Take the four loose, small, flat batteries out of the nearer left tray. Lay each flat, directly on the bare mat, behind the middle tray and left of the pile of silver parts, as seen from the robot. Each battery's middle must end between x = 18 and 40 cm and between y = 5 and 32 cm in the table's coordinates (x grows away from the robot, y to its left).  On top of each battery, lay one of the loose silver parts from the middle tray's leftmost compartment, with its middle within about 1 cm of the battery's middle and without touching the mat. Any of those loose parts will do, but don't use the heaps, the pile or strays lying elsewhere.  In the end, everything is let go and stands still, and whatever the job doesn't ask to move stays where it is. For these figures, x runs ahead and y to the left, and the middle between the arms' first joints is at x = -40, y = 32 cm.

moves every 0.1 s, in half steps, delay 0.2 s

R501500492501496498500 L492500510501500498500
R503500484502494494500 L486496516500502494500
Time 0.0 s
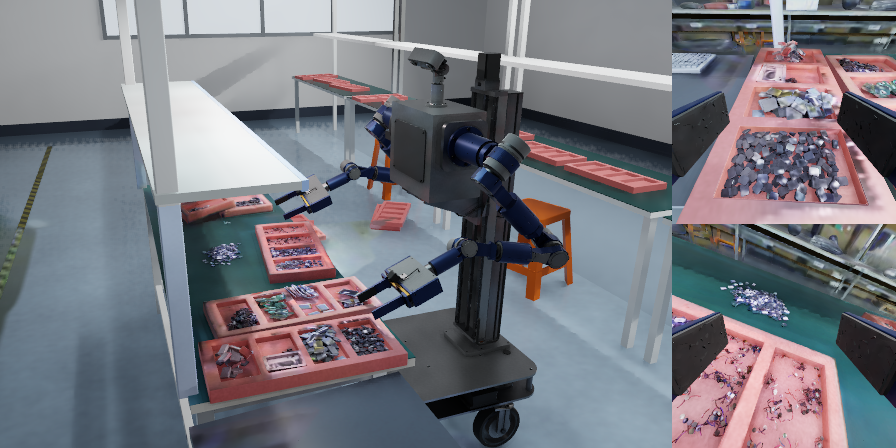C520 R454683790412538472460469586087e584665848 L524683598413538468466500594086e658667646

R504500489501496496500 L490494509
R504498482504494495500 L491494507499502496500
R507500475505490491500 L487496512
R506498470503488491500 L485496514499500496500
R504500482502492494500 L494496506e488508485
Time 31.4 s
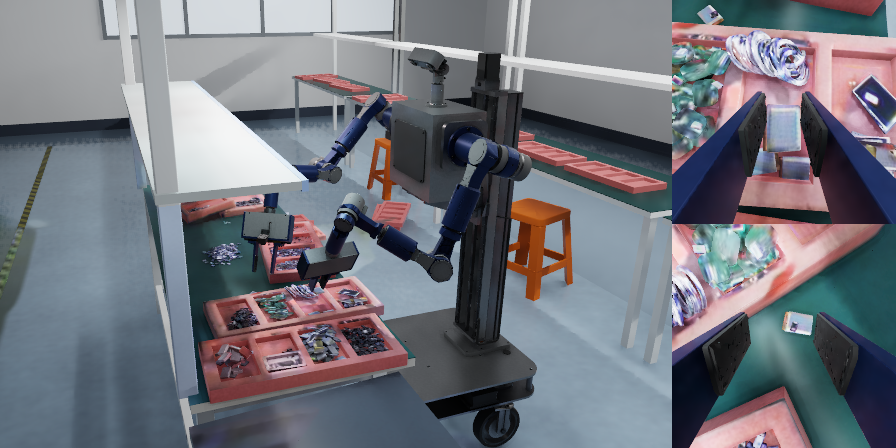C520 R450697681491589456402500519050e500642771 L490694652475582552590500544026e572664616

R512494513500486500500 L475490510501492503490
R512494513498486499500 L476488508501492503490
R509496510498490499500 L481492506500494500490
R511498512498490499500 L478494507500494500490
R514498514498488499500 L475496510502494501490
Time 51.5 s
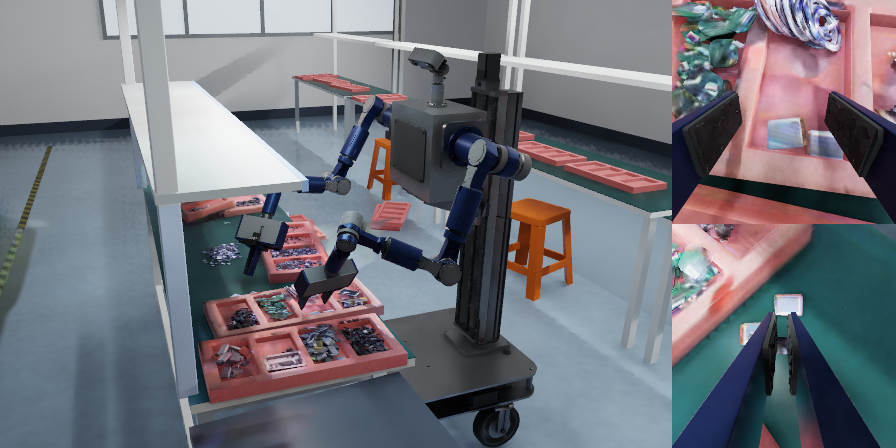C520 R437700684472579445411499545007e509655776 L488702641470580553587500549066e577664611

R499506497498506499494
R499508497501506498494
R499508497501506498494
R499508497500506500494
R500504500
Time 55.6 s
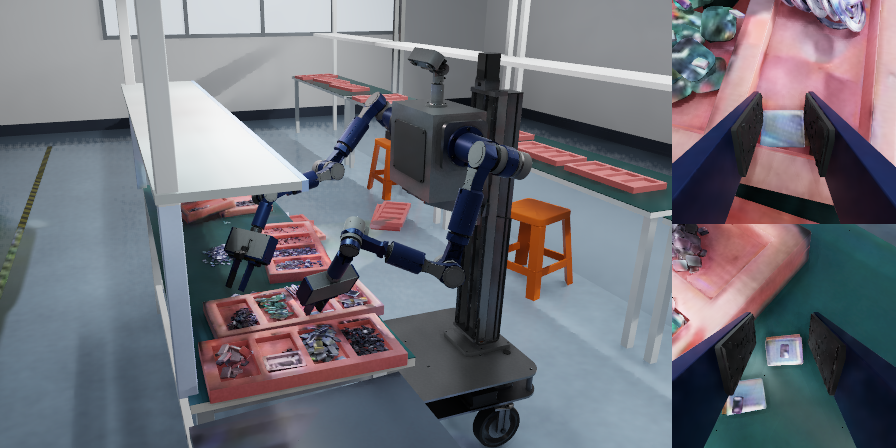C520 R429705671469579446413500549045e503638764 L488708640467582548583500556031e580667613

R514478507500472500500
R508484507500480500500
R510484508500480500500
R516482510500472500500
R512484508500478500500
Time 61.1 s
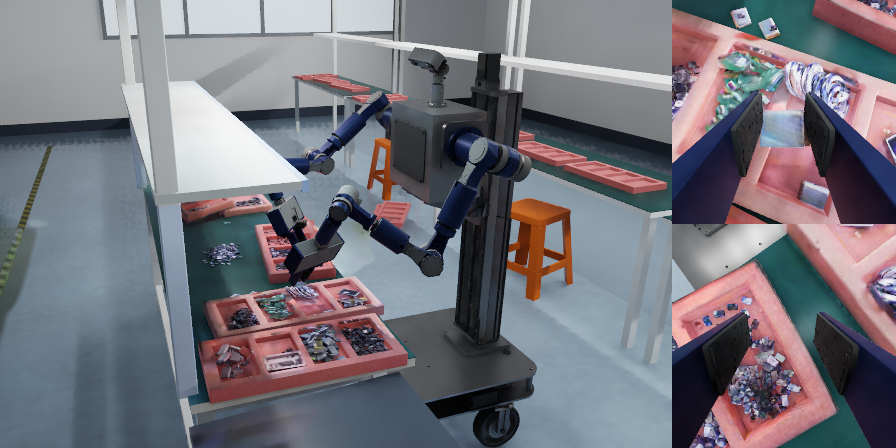C520 R481693709542590488473499404050e494633771 L476690651462582542573500568031e568662621

R510502508500492500500 L485498514
R510502508499494502500 L485498514500498500490
R512502508501492503500 L481498519500496500490
R513502511501490503500 L480500520
R514500509499488502500 L480500520500496500490
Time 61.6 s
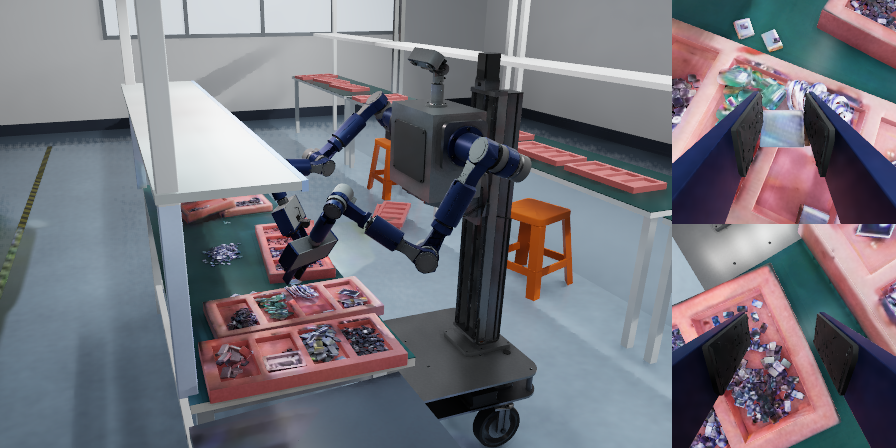C520 R483693711542591491481499402050e495635772 L471690656460582541571500570031e565661625

R514500509499488502500 L480498520
R514502509501490503500 L480498520500496500490
R513502511501490503500 L478498520500494500490
R510502508500492500500 L484500515
R509502505500494500500 L486500516
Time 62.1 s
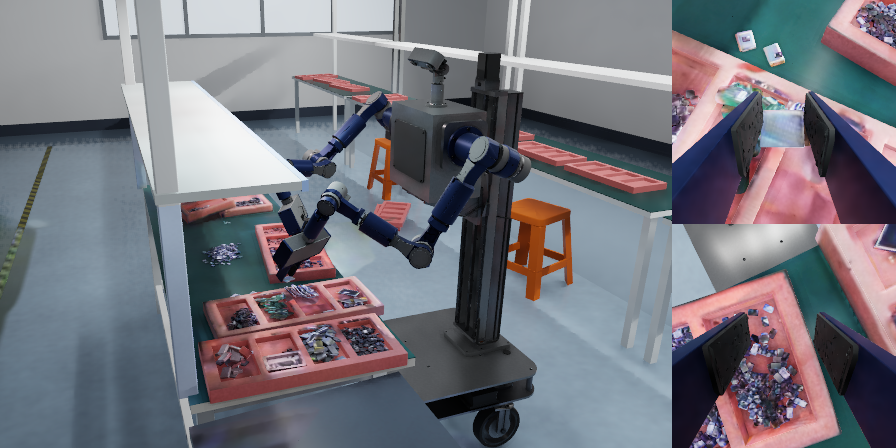C520 R487693713541591496490500400050e495637773 L466690661459582539568499573031e562659628

R511502506499492502500 L483500517500496500490
R510502508499492502500 L478498520
R510502508499492502500 L478498520500496500490
R512500508499492502500 L480498520499496502490
R512502508501492503500 L480498520499496502490
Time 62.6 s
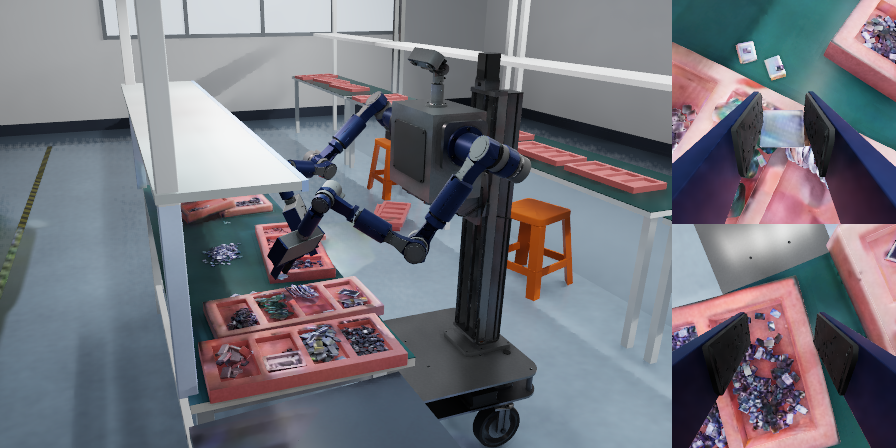C520 R489693715540592498496499400050e496638774 L462691666458582538566499575031e559657632

R512502508501490503500 L480500520500496500490
R509502505500492500500 L484498515
R507506505 L486498516500496500490
R507508505500496500500 L481500519
R509510505499492502500 L480500520502496501490
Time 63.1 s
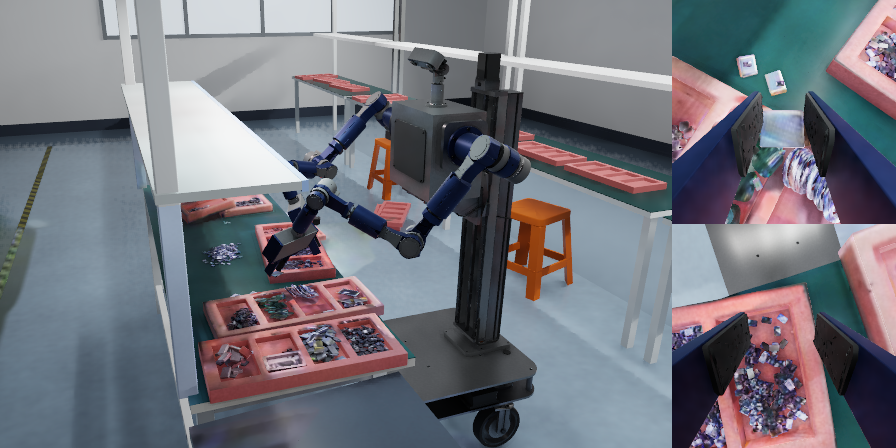C520 R491694717539592501503500400050e496640774 L457691671456582536564500577031e556655636

R507510505499492502500 L480498520
R507510505 L480498520500496500490
R507508505500494500500 L478498520500494500490
R509510505500494500500 L479498522
R507508505 L486498516
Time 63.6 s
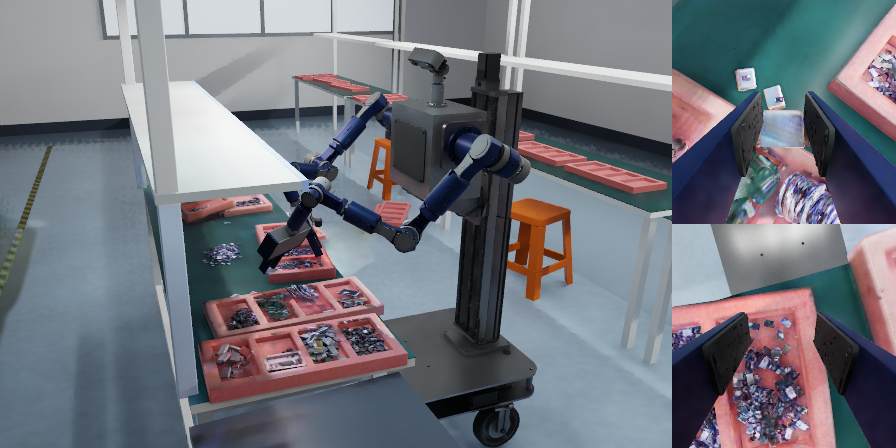C520 R492696718539592503508500400050e497641775 L452691676455582535560499580031e553652640

R504508501500496500500 L485498514499496502490
R502510501 L481502517
R504512501 L480502520500496500490
R504514501 L480500520
R502514501 L479500522500496500490
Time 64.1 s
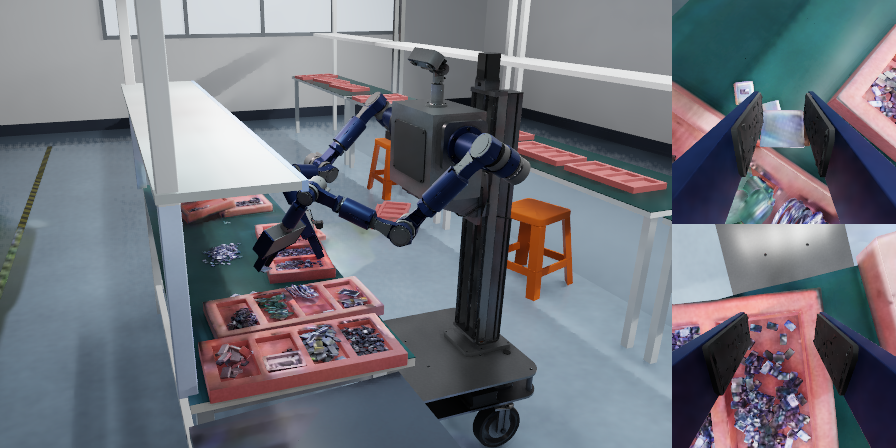C520 R493698719539592504510500401050e497642775 L447691680454582533558500582031e551649643

R502514501 L479500522
R502512501 L481500519500496500490
R502510501 L482506515500494500490
R502508501500498500500 L483512517
R504508501 L483514517500496500490
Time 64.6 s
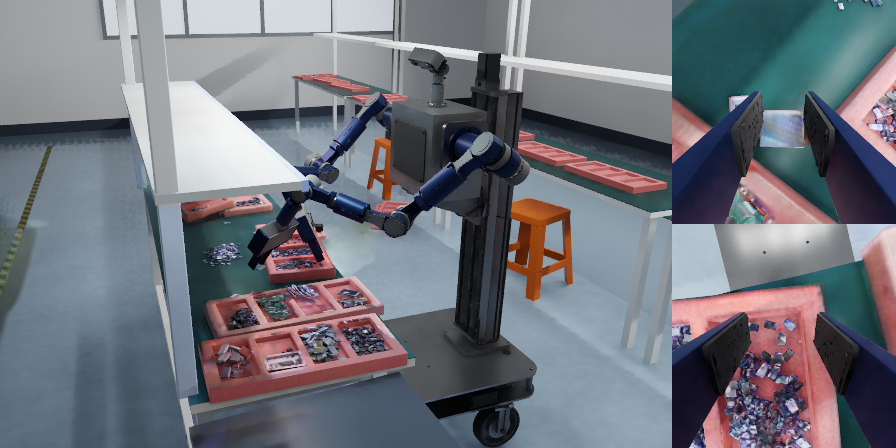C520 R493701719539592504511500401050e498642775 L442692685453582531555500584031e548644647

R504508501 L483514517
R503508499 L483514517499496502490
R503506499 L487508512
L493512508
L494516506502498501490
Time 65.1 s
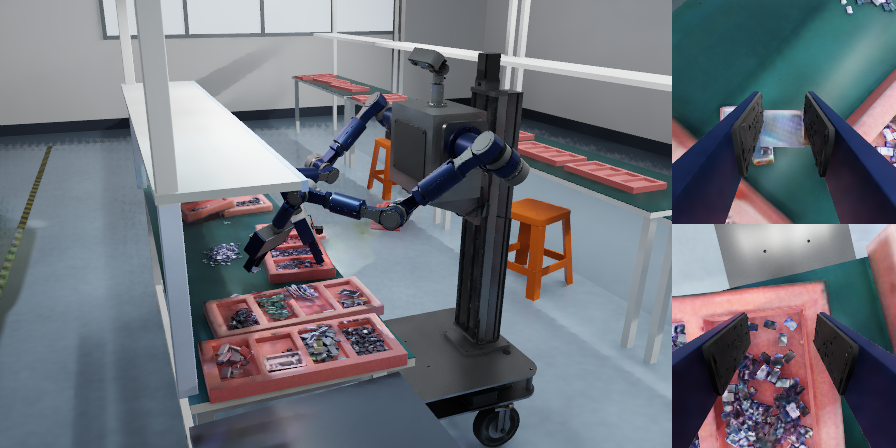C520 R493702719540592504511500401050e498643776 L438696689451582529551500586031e546640650

L494518506
L494516506500498500490
L494514504
L496512505500498500490
L497508503
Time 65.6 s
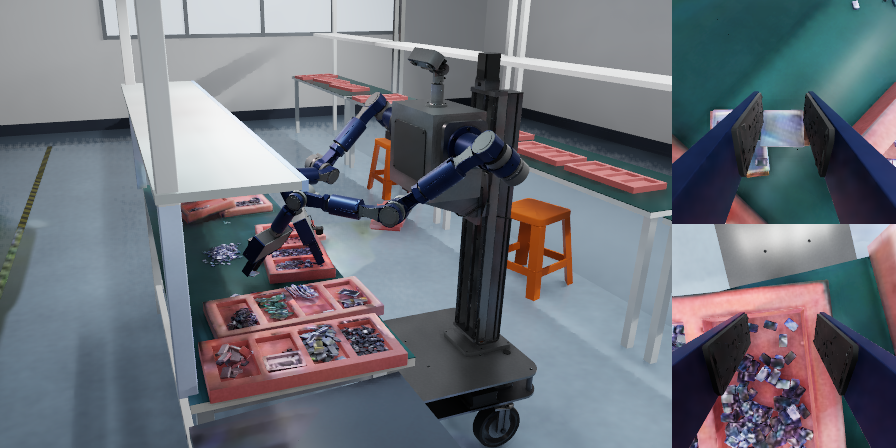C520 R493703719539592504511500401050e498643776 L437700691451582529550500586031e545638652

L497508501
L497508501
L497508501
L497508501500498500490
L499508502
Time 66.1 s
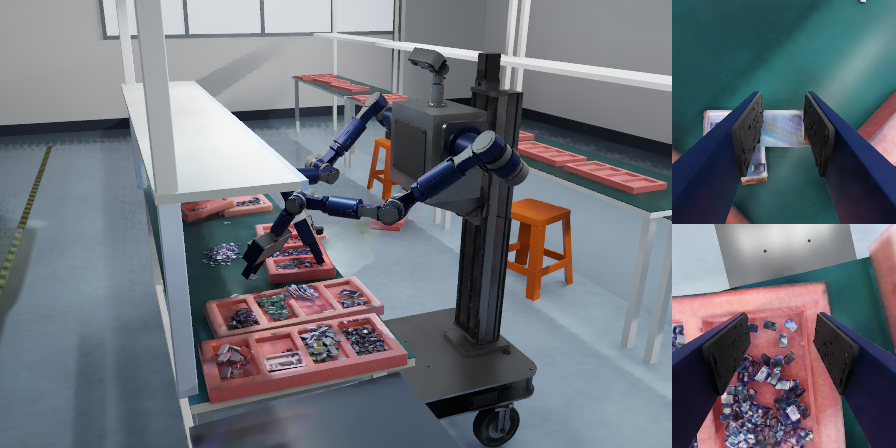C520 R493703719539592504511500401050e498643776 L436703691450582528549500587031e544637652

L499508502
L499508502
L497506501
L497504501
L497504501
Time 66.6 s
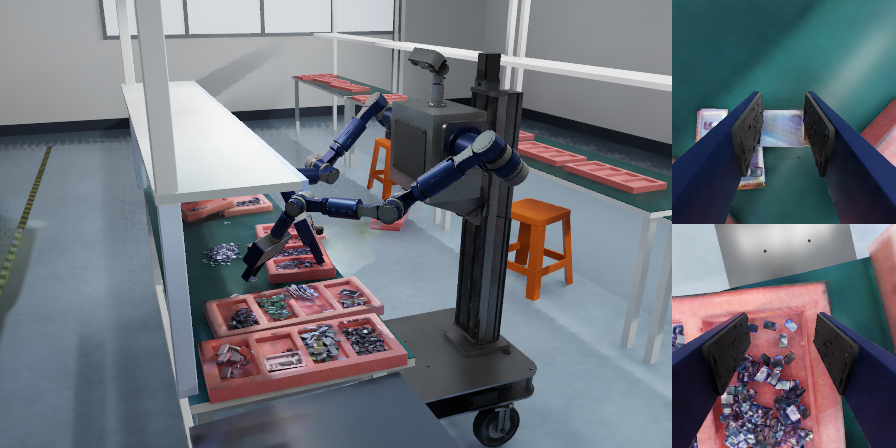C520 R493703719539592504511500401050e498643776 L436705692450582528549500587031e544637653

L499508502
L499506502500498500490
L499506502
L499508502
L497504501
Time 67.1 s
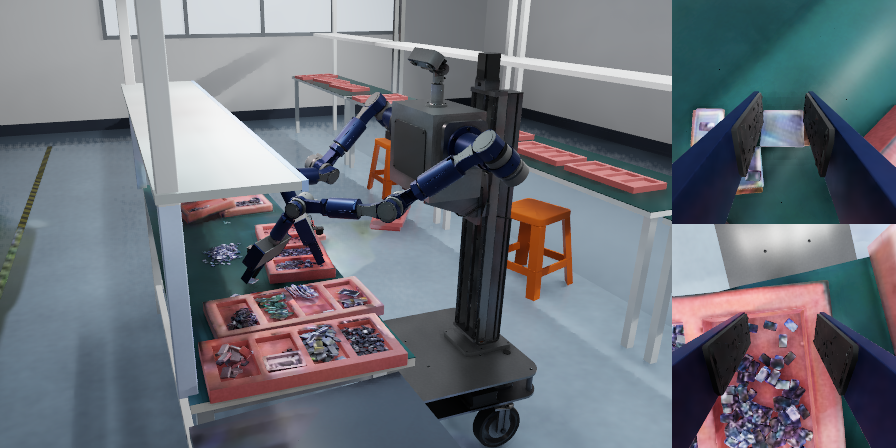C520 R493703719539592504511500401050e498643776 L435707692450582527548500588031e544636653

hold
hold
hold
hold
R496502499500498500465 L502506501
